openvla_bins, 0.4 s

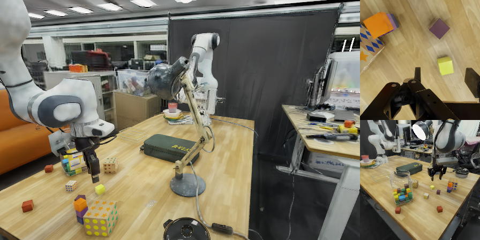R -317 202 646, -2 95 31, -62 -26 74, 62. Camera 490, 2 -95 -30

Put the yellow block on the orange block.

127 133 141 129 106 122 178
